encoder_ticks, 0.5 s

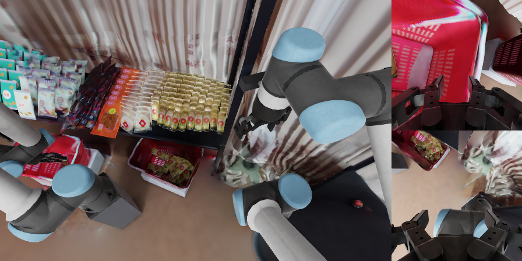R joints -226 -133 107 -62 -90 -5, 108 -204 876, -3 -1 -100, 37 -93 0, 85. L joints -78 -55 137 -157 -120 50, 189 655 366, 26 -48 -84, 6 -86 51, 38. Camera -193 -31 1397, 50 0 -87, 4 -100 2
-522,535,3260,1344,1021,1997,85,1159,1427,3607,263,686,2621,38

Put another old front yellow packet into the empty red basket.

-522,535,3260,1344,1021,1997,85,993,1164,3759,279,697,2513,38
